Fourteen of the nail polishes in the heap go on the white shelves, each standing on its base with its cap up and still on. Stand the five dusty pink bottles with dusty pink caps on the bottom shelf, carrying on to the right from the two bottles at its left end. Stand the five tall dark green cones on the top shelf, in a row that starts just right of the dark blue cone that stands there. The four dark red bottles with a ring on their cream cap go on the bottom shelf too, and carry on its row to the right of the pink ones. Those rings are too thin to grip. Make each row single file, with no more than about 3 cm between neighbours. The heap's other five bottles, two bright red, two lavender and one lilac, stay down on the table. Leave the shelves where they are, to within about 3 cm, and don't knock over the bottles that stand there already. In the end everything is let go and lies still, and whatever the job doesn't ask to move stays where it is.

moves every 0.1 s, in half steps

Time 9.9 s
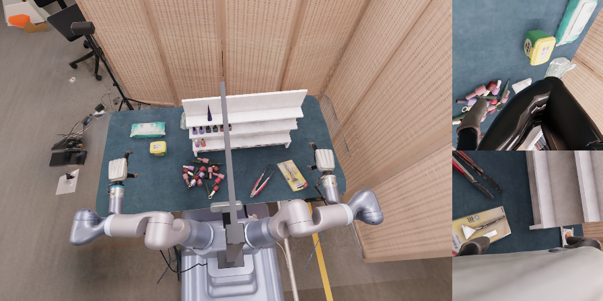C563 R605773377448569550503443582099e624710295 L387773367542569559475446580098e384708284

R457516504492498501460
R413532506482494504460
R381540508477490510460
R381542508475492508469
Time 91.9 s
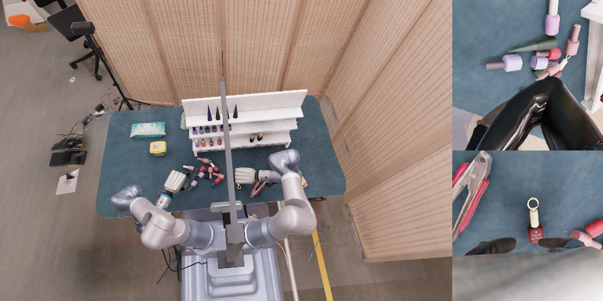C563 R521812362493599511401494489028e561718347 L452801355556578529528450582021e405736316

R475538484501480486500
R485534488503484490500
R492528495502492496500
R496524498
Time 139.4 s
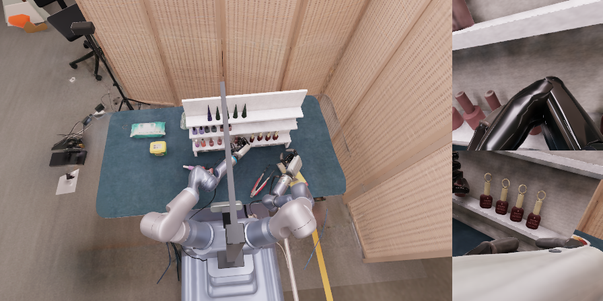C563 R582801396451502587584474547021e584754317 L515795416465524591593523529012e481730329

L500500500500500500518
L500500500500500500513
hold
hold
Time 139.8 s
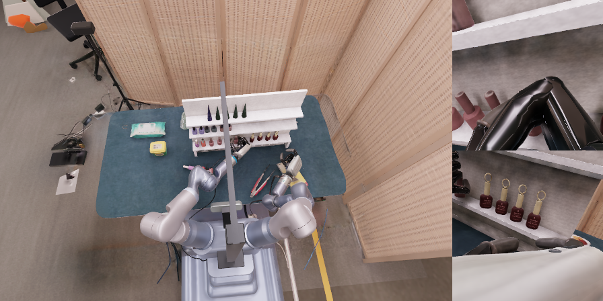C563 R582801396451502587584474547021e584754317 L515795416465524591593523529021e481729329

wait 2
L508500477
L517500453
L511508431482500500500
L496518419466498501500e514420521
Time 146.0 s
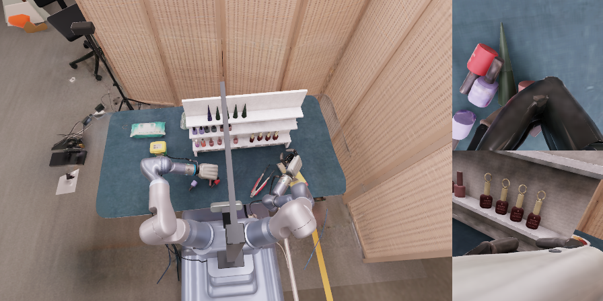C563 R582801396451502587584474547021e584754317 L479821367502600502600498494007e436720341

L493508471
L492506479
L492504481
L494506483
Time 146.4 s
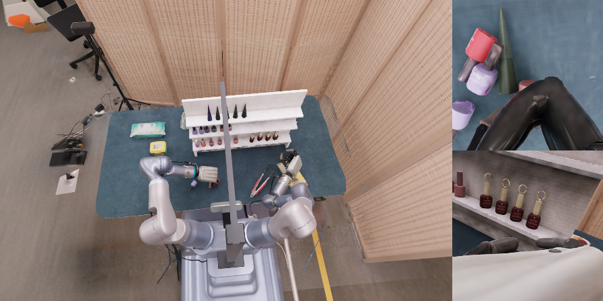C563 R582801396451502587584474547021e584754317 L479821363502600501600498494007e435718341

L494508483
L494508483
L494510479
L494508481
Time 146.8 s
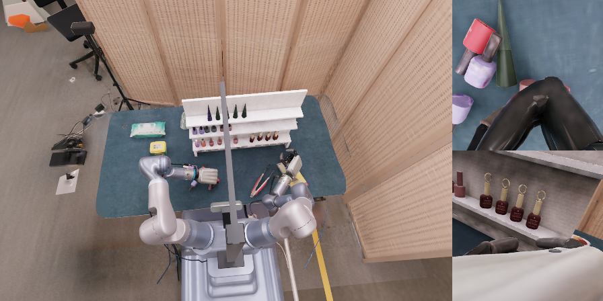C563 R582801396451502587584474547022e584754317 L479821361502600502600498494007e435718341

L493508487
L493508491
L493506493
L492506495
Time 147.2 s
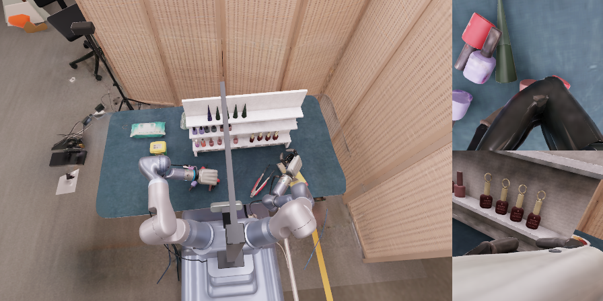C563 R582801396451502587584474547022e584754317 L479821360502600501600498494007e435717341

L500500500500500500500
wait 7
L498472500
L498444500500496500500
L499424506496478496500
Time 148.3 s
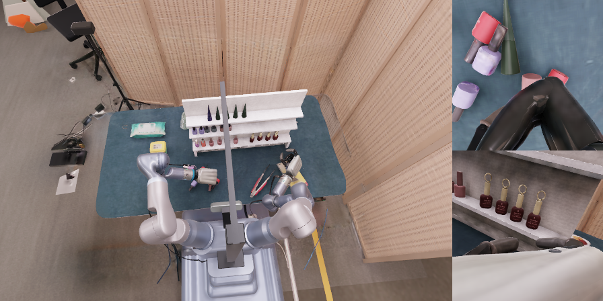C563 R582801396451502587584474547022e584754317 L478815359501600500600499497007e434711342

L495422508495460493500
L489442507493446491526
L487462507489440491526
L482482502487436491516
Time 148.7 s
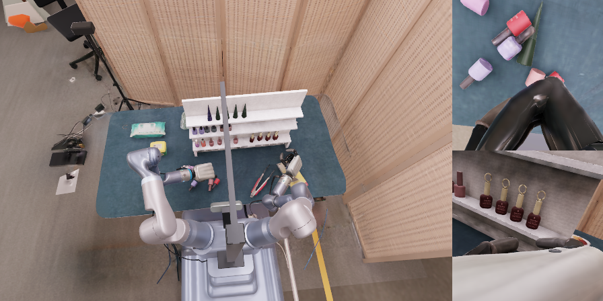C563 R582801396451502587584474547022e584754317 L475806360507600496594495533026e429701341

L482486504489436489505e451504483
L480492502489436489500e453516483
L480494504489436489500
L480496502489436489500
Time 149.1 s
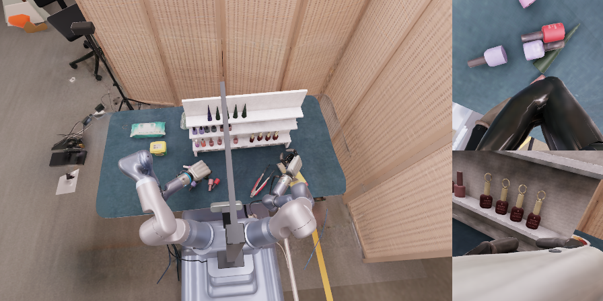C563 R582801396451502587584474547022e584754317 L470805361515599493570494571027e421704338

L482498502489438489500
L482500502489438489500
L482498502491438491500
L482500500491436491500
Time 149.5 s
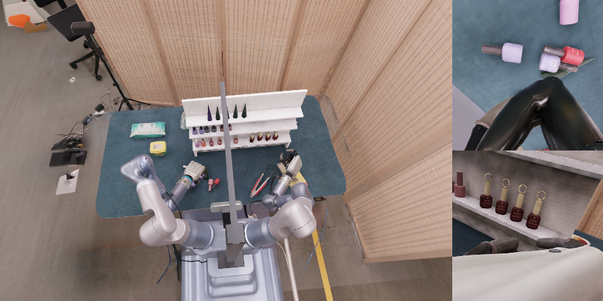C563 R582801396451502587584474547022e584754317 L466805361523597495534497594027e420712337

L482500502491438491500
L480500500489438491500
L478500502491438491500
L478500500491438491500
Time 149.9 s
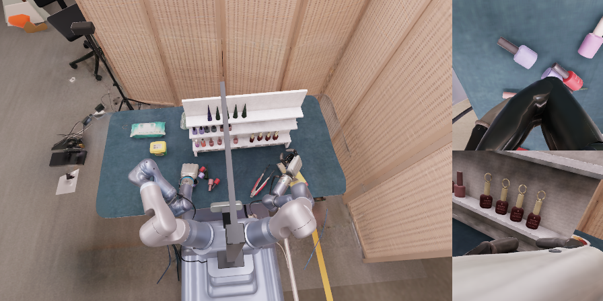C563 R582801396451502587584474547022e584754317 L461805361531595499491504599027e423721336

L476500500491438491500
L478500500491444493500
L480500500492448495500
L488500499496470498500
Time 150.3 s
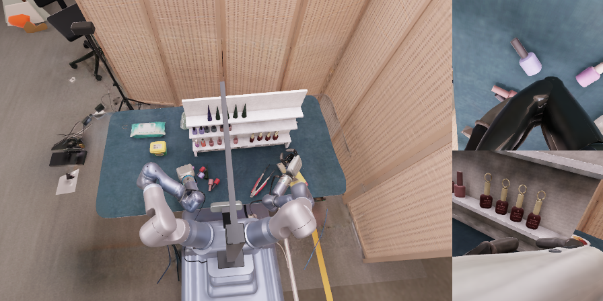C563 R582801396451502587584474547022e584754317 L458806361535594506457511589027e425728335

L494500497500490500500
L496500500
L496498500
L496498500
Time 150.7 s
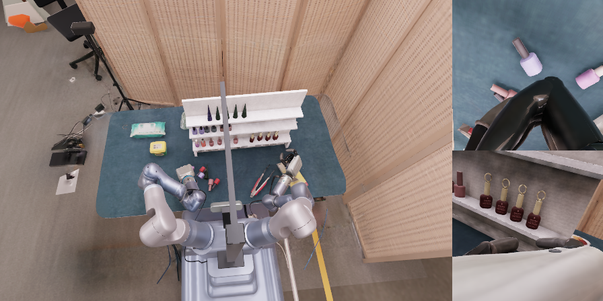C563 R582801396451502587584474547022e584754317 L457806361535593507454511588027e426729335

L496498500
hold
hold
hold
L512506501492486495500
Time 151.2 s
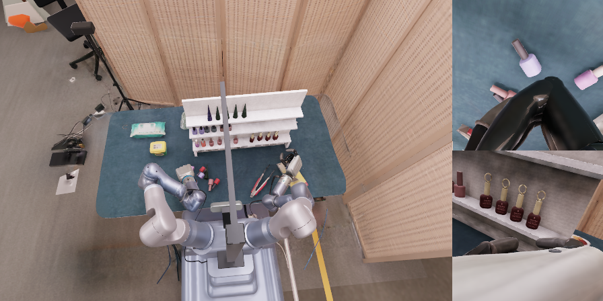C563 R582801396451502587584474547022e584754317 L457806361534594507453511587027e427729335

L524514502487474493500
L536514500489466493500
L539512494491464493500
L544510484492464495500e569516509
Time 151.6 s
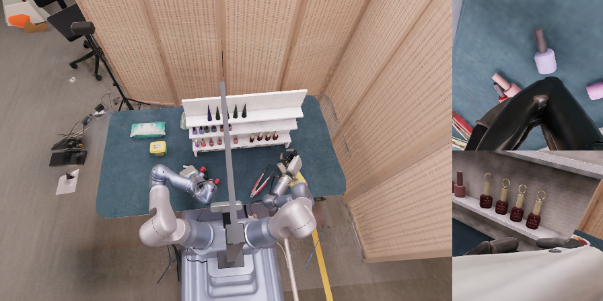C563 R582801396451502587584474547022e584754317 L463808360537592508434520573027e435734335

L546508478492464495500e575508509
L549508473494466497500
L547508472496464498500
L545516468494464497500
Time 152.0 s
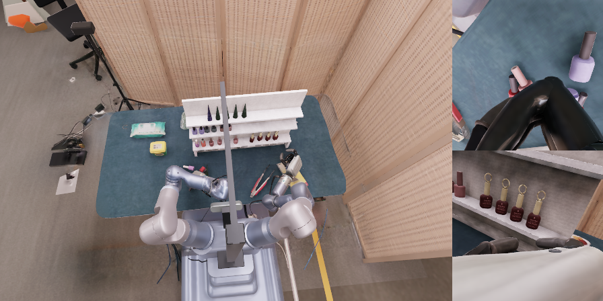C563 R582801396451502587584474547022e584754317 L473810355537592515418524553027e449737335

L543520470494464497500e569498497
L533528475496470500500e558490500
L528534485498480500500
L513538491498488500500
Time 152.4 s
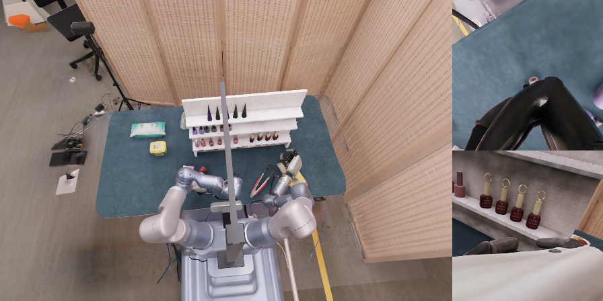C563 R582801396451502587584474547022e584754317 L478816351534592519410526535027e460737334

L507536495498492498500
L502520502e511482507
L500518500e513476511
L497516508
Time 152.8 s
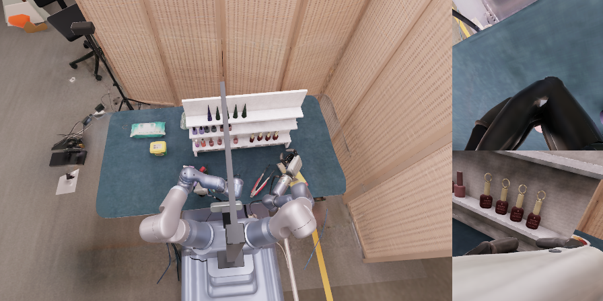C563 R582801396451502587584474547022e584754317 L479821350535592520409527533027e462736334

L497514506
L500514502
L500514502e514484505
L500512502e515478508
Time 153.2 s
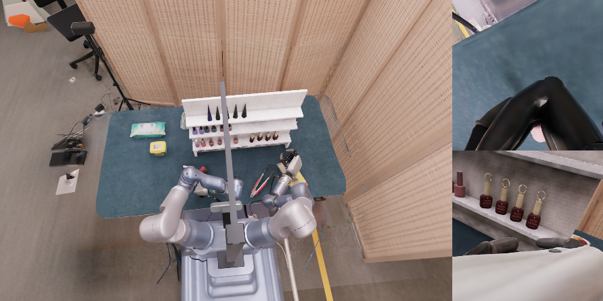C563 R582801396451502587584474547022e584754317 L479824350535592519409527533027e463735334

L495504512
L490500515
L493500511502500500469
L495500508500500500469e502490504
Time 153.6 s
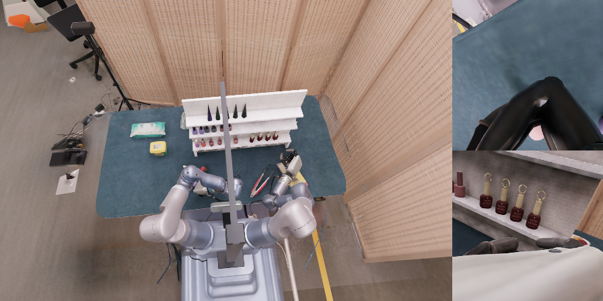C563 R582801396451502587584474547022e584754317 L478824351534592520410527533013e464733335

L498500504500500500490e504490504
L500498504500500500490
L500498504502500500490
L499500506
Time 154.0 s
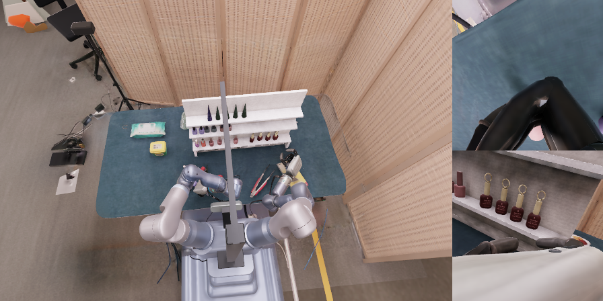C563 R582801396451502587584474547022e584754317 L478824351534592520410527533013e464732336

hold
hold
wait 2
L500472500
L500444500500500502490
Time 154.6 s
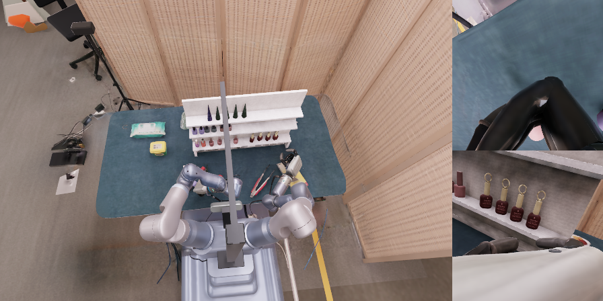C563 R582801396451502587584474547022e584754317 L478821351534592520409526533013e465730336

L504424517501516514490
L509420529502532522490
L516436546503542528490e563442496
L517454554505548535490e572452485
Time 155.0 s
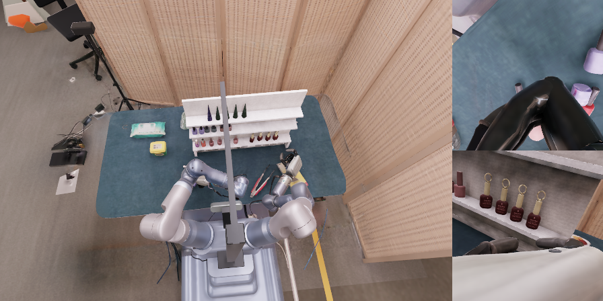C563 R582801396451502587584474547022e584754317 L479808357521597513417511554013e472722337

L522468564507550535490
L522476564505550535490
L524482563505548535490
L524484563505548535490
